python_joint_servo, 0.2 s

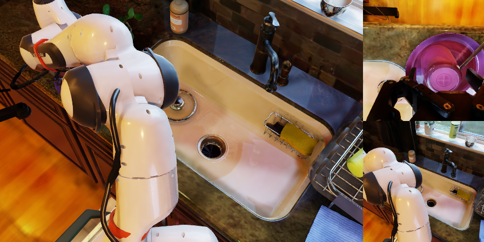R joints 46 40 24 -91 -20 127 74, 281 634 61, 0 0 -100, -4 100 0, 90. Camera -97 -155 1084, 40 35 -85, 66 -75 0
arm.servo_j([0.811, 0.697, 0.419, -1.595, -0.355, 2.212, 1.288])
arm.gripper.move(0.090)

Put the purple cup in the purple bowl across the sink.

arm.servo_j([0.807, 0.678, 0.427, -1.585, -0.344, 2.176, 1.280])
